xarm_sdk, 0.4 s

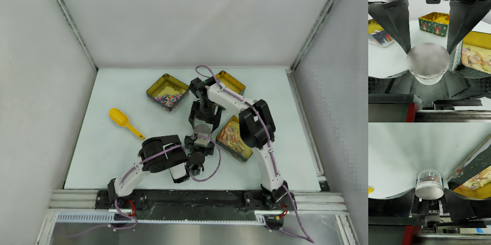R 316 -43 70, -2 0 -100, -24 -97 0, 84. L 287 -36 21, 97 -22 -8, -22 -98 -1, 82. Camera -179 13 951, 51 3 -86, 2 -100 -3
right.set_servo_cartesian([316.1, -42.6, 70.4, 179.8, 1.3, -14.1])
right.set_gripper_position(815)
left.set_servo_cartesian([287.2, -35.9, 21.1, -175.7, -85.5, -17.0])
left.set_gripper_position(799)

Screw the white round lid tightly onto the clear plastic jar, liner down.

right.set_servo_cartesian([312.3, -51.2, 68.0, 179.2, 0.7, -35.9])
right.set_gripper_position(643)
left.set_servo_cartesian([287.4, -34.8, 21.1, -171.3, -85.5, -21.0])
left.set_gripper_position(659)
